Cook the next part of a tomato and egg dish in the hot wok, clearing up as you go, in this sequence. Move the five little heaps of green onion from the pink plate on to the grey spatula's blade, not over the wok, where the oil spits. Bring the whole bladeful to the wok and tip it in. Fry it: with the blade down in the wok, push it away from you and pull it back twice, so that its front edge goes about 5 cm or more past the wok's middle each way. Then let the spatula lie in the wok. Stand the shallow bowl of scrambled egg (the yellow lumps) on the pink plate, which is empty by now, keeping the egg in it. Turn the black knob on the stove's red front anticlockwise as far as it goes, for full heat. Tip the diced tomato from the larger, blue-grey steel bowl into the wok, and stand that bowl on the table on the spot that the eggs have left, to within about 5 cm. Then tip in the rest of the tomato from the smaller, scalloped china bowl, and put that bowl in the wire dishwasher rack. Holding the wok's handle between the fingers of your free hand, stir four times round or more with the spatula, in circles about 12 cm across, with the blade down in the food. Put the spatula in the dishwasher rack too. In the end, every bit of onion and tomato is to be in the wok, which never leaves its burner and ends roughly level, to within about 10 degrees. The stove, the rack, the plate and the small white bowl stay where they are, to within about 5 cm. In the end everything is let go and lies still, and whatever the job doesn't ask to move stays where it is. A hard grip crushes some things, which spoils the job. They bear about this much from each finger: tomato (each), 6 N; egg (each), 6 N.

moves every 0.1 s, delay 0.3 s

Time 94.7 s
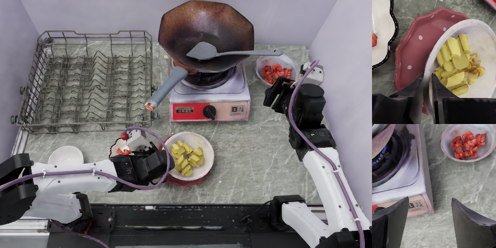C561 R576684382501534594597522491057 L491726341519568571579446530011

L489507503501496502490
L489507503501496502490
L489508503501496502490
L490507503501496502490
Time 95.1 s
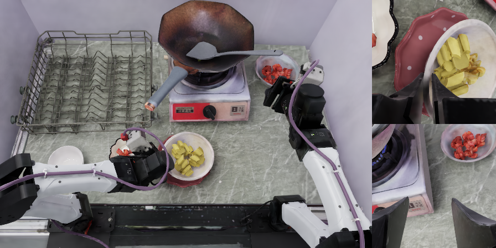C561 R576684382501534594597522491057 L491727341520567571578445530011

L493504502501497502490
L494503501500498502490
L495503500
L496503499
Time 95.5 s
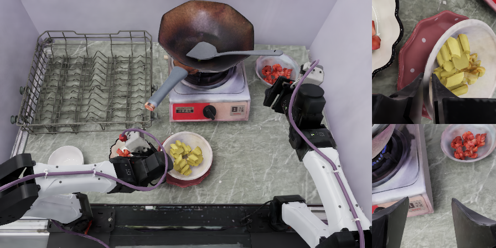C561 R576684382501534594597522491057 L490728342518567572578445531011

L497503499
L497503499
L497503499
L497503499
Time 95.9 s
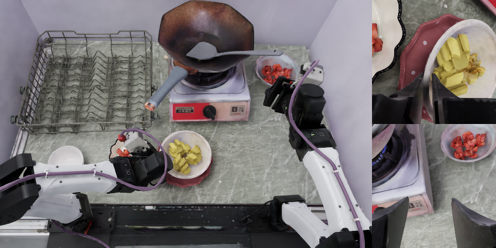C561 R576684382501534594597522491057 L489728342517566573577445532011

L497503499
L497503499
L497503499
L498502499
L498503498
L498502498
L498502499
L498502499
L498502498
L498502498
L498502499
R495503500500499498500 L498502499500500502520
R491506499500498496500 L499502499500500501520
R479513498500495492500 L499501499500500501518
R468518498501492487500 L503497501
R473513499502493488500 L504496501
R475512500504494486500 L504495500
R476511501505495485500 L504493499
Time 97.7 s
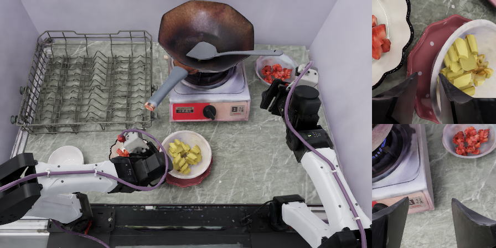C561 R572688381499537593598519493057 L487729342514568572579448533030

R471513501505494484500 L504492499
R465516499505493483477 L504487495501500498506
R468515500506494483477 L503483491501500498506
R469514499506494483483 L503478489
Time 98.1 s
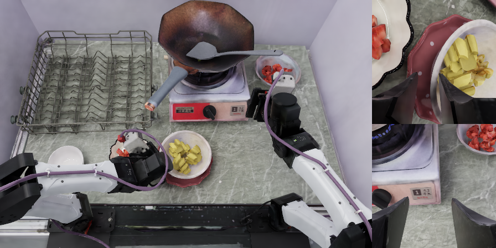C561 R562695379494538592600507504057 L487729342514568572579448533030

R469513499507494484500 L504475488502503498500
R468512499507494484500 L503474487502504499500
R468513498507494484500 L503475487503506499500
R467513498507494484500 L501479489503510502500
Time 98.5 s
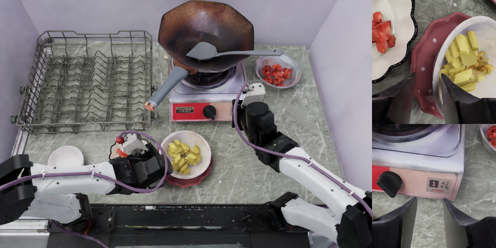C561 R549704377489539591598491516035 L486728340513568572580450533035

R467513497507494485500 L499482492504513504500
R475508498507496488500 L500485495504513505500
R481504499507497490500 L499490495505517508493
R486500500507499492500 L497495494505521510493
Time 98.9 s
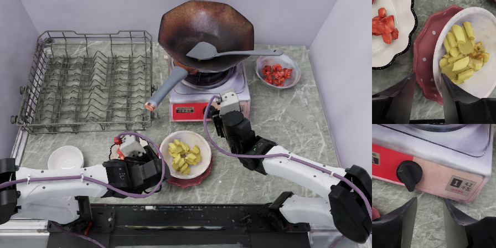C561 R537711375486540591593475526035 L485723336515567572583452528035

R490498501506500495500 L495498494506525512495
R494496501504500497500 L495499493506527513500
R498493502504501499500 L498499494505528513500
R499491502504502500500 L500499494505529513500
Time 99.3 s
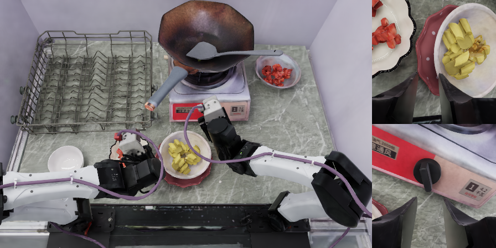C561 R531716373485539591588464530035 L482721335519565573590458514029

R499492502504501500500 L500500493505530512500
R500493502503501500500 L500500493505531512500
R499494501 L501500493506531511500
R499496500 L503499494506531511500
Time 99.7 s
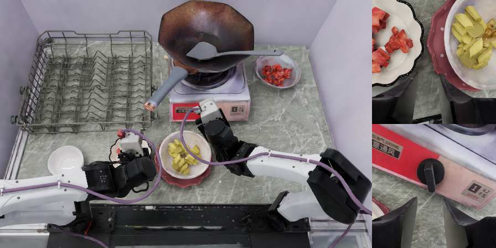C561 R530716373485538591588463530035 L478722334524565572596473492029

R499497500 L503500493506531511500
R499497500 L503499494506531511500
R499498500 L502499494506531511500
L502500493506532511500
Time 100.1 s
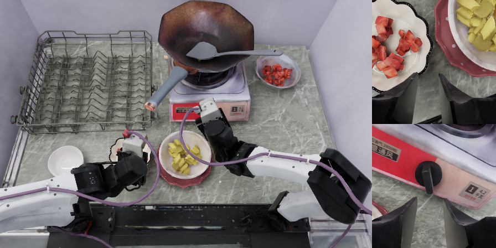C561 R530715374486536592588462529035 L474723333530567568594489469029

L501501493506531511500
L501502492505529511500
L503501493504525509500
L503501493503524508500
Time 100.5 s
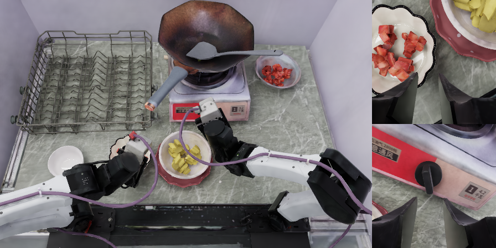C561 R530715374486536592588461528035 L471723333537567564585503448029

L503501493503524507500
L504500494503520504500
L507500494502518503500
L508500494501515501500
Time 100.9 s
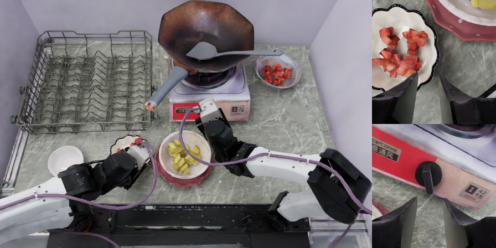C561 R530715374486536592588461528035 L468724332540570559573515433029

L509498495501512499500
L510498496500509498500
L511498496500507497500
L511497497500506496500
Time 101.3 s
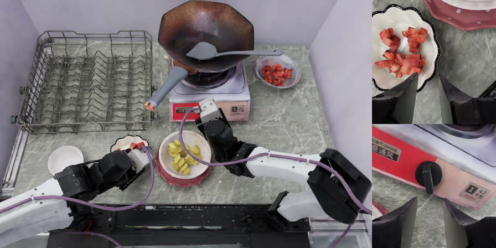C561 R530715374486536592588461529035 L467725331542571556563522425029

L511496497500506495500
L511496498500505495500
L509497499500504496500
L507496500501502497500
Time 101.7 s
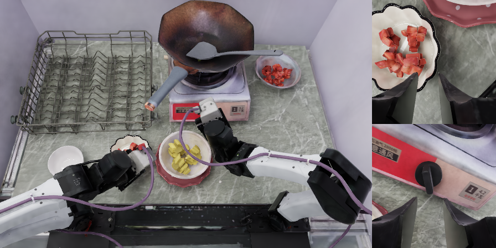C561 R530715374486536592588462528035 L467725331542572555560523424029

L505497501
L502498501
hold
hold
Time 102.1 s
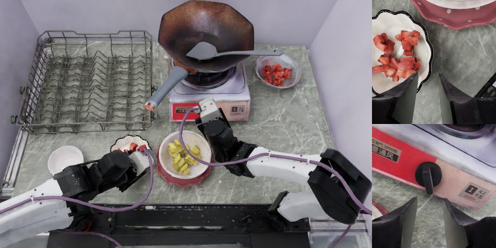C561 R530715374486536592588462528035 L469725330547571553558521421029

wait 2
R500502503500499499500
R499504507500499497500
R498508514500497495500
R496512519500496494500
R498515520500496494500
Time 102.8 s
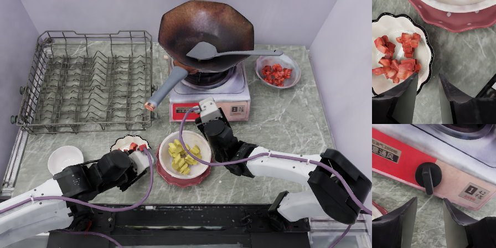C561 R530714374486535592588462528035 L469724330547570553558521421029

R498514519500496496500
R497510516501497498500
R496507516501497499500
R497506513
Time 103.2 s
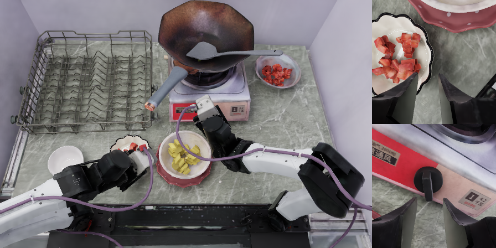C561 R530717378486537592585457531035 L469724330547570553558521421029

R498506512
R499507510
R499507509501499500466
R499506507500499500466
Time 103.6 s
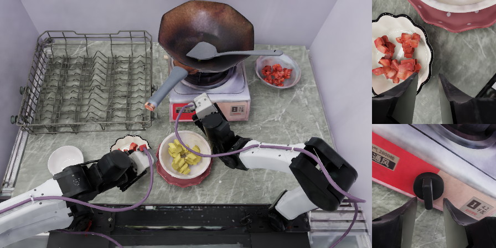C561 R529719381484537592583455532035 L469724330547570553558521421029

R499504506500499500479
R501503506501501501490
R501506504501499498489
R502508503501497495489
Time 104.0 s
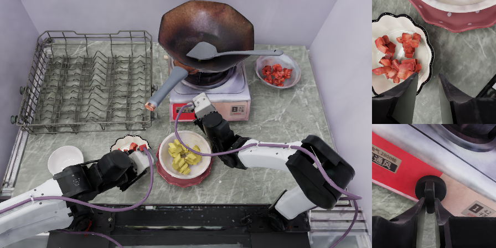C561 R528720382483537591583455534012 L469724330547570553558521421029

R501508503501494490490
R501507503501491486490
R502507503501489482490
R502508503501488480490
R502507503501487479490
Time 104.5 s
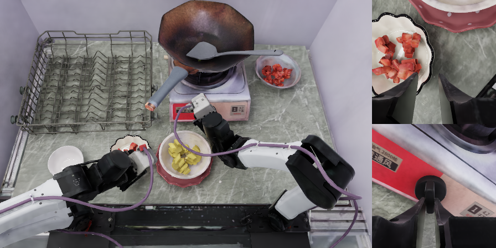C561 R528720382482537591580451536012 L469724330547570554558521421029

R502507503501487478490
R503507504501487478490
R503507504501487477490
R503506504501487477490
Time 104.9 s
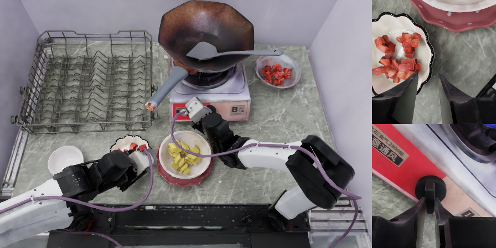C561 R528720381478539589566439543012 L469724330547570553558521421029

R503506504501487478490
R504506504501488478490
R504505505501488479490
R504505505500488479490
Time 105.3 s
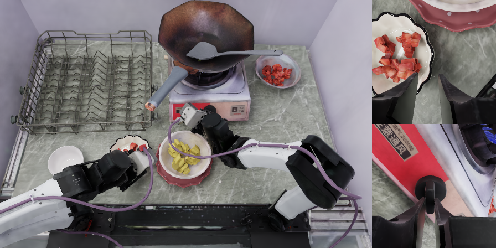C561 R528720381475542587548427549012 L469724330547570553558521421029

R504505505500488479490
R504505505500488479490
R505504505501489479490
R505504505501489480490
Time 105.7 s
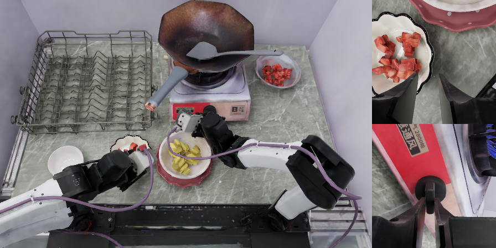C561 R528721381473546585528419552012 L469724330547570553558521421029

R505503506501490481490
R505503506501490482490
R505503506501490482490
R505503506501489480490
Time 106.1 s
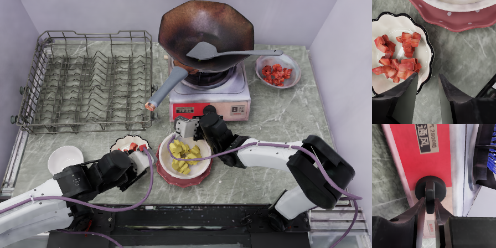C561 R527721381472550582507416554012 L469724330547570553558521421029

R505502507501487478490
R505502507501488479490
R505502507501489480490
R505501507501491484490
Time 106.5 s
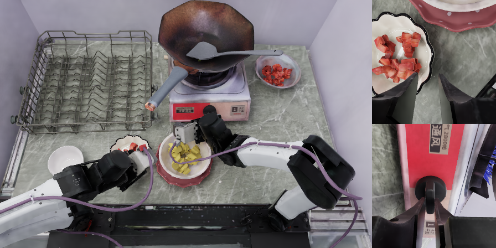C561 R528721381472554580487416552012 L469724330547570553558521421029

R505501508501493486490
R505500508501495490490
R505500508502495491490
R505500508502496492490
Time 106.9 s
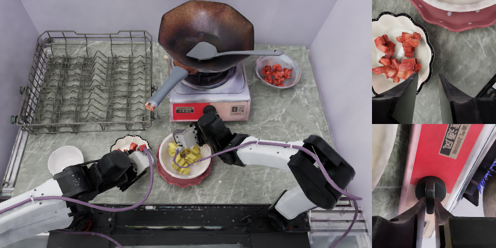C561 R528722380473558577469419550012 L469724330547570553558521421029

R505500508502496493490
R505500508502497493490
R505500508502497493490
R505500508502497493490
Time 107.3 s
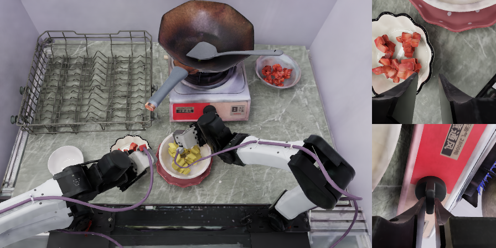C561 R528722380473559576466420550012 L469724330547570553558521421029

R505500508502497493490
R505498504502497493523
R505496501502497493523
R505494499502498494521
R506494496501499497500
R506491487
R506489480
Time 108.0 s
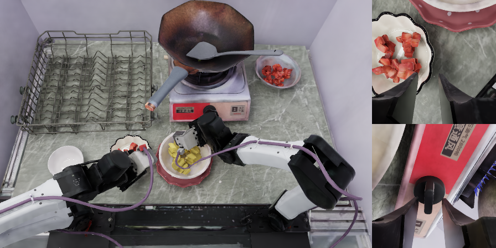C561 R528721381474559576462421548033 L469724330547570553558521421029

R507489472499501497500
R509492467497502497500
R512502475494508502500
R514510485491513508500
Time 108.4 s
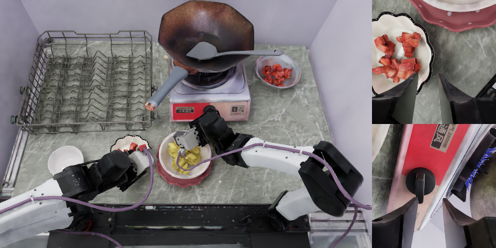C561 R527715378472556578461419544033 L469724330547570553558521421029

R514515494486524523500
R511514497483533536500
R508509499480541549500
R507509501478547557500
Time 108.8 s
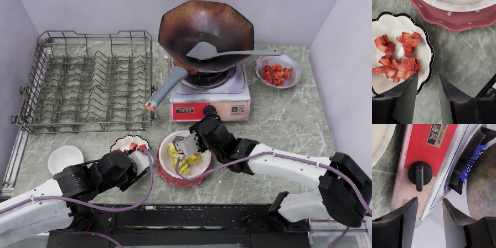C561 R527711371471556577467418547033 L469724330547570553558521421029

R507512499476549561500
R504514497475549564500
R502514495475549565500
R500510495475549567500
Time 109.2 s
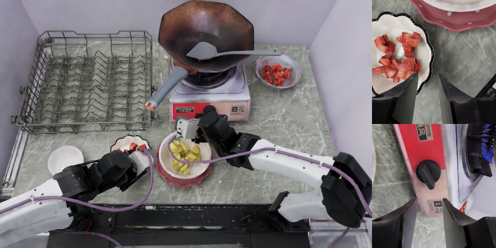C561 R529711371474556578522424562033 L469724330547570553558521421029

R498506496478544561500
R496503497481539554500
R500504498486528538500
R506506500490519524500
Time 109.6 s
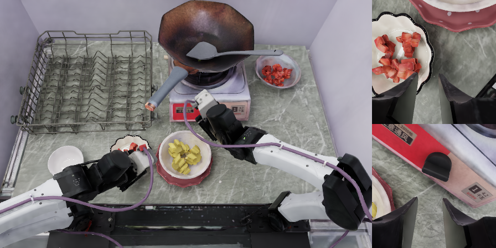C561 R530714371476558578582469548033 L469724330547570553558521421029

R521504506494517516500
R534502511496518512500
R530505508496514508500
R534507507496513507500
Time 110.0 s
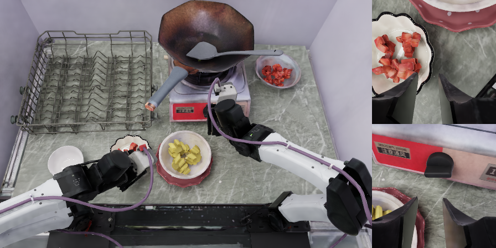C561 R530712372476558578597506525033 L469724330547570553558521421029

R535510506495513506500
R541510508495515506500
R544508510495516507500
R542508510496516507500
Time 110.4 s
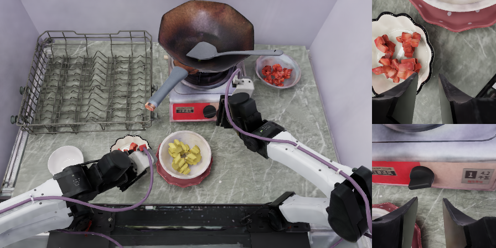C561 R539708377483554582598516510033 L469724330547570553558521421029

R539507510496515507500
R539505511496516508500
R539503513497516509500
R536501514498515509500
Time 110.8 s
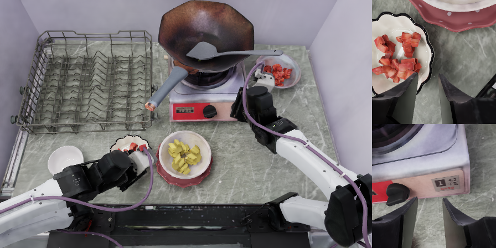C561 R552706382494554584597522492033 L469724330547570553558521421029

R536501517499516510500
R535505519498516510500
R532508519498515509500
R533510521498516510500
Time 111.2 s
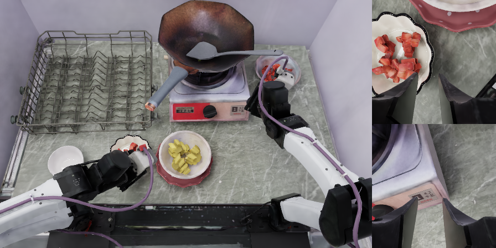C561 R565705386505554584593528476033 L469724330547570553558521421029

R534510522500517511500
R530509521501515510500
R531512524502517510500
R531514526502518510500
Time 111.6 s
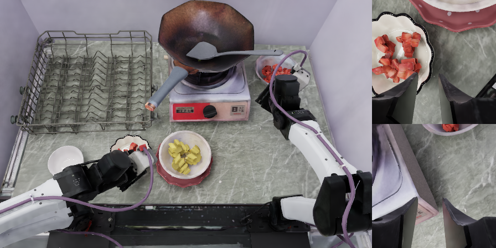C561 R576705392515556581585534460033 L469724330547570553558521421029

R528512525503516509500
R532516526503518509500
R534518526503520509500
R531516525503519508500
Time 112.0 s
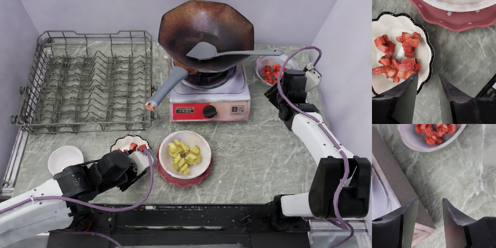C561 R585709398523558578575540447033 L469724330547570553558521421029

R532520526503520508500
R530519524503520507500
R530519524503520507500
R525515517503516505500
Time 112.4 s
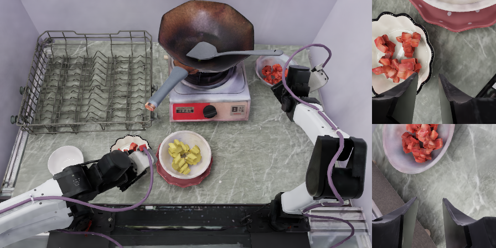C561 R593714404531560574562546437033 L469724330547570553558521421029

R522514513503514504500
R520512512502512503500
R520513513502512503500
R520514511501511503500
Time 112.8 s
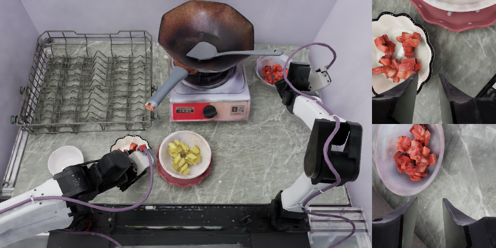C561 R598718410537562569550550429033 L469724330547570553558521421029

R518514508501510502500
R517513506501509502500
R516512507501509502500
R516512507500509502500
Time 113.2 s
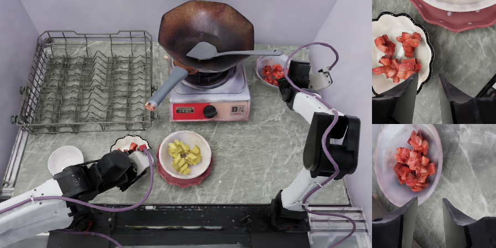C561 R601720414541562567543552426033 L469724330547570553558521421029

R516512507500509501500
R514512503499507501500
R512512500499506500500
R511512498498505500500
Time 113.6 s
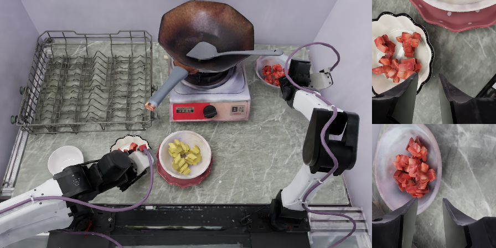C561 R603721416543561566538554425033 L469724330547570553558521421029

R511511498498505500500
R511511498498504500500
R510512498498504500500
R509511498498504500500
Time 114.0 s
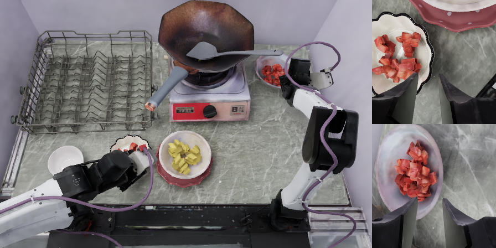C561 R604721417544561566536555425033 L469724330547570553558521421029

R505507499
R502502500
hold
hold
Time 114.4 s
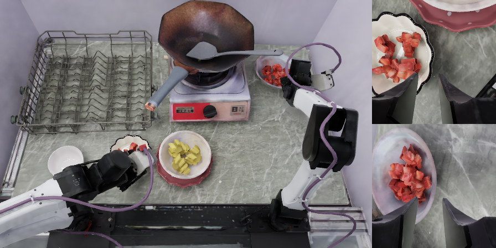C561 R606724416546563563534553422033 L469724330547570553558521421029

hold
R501500502
R502502504
R506507508
R509512512501499500500
R511514514
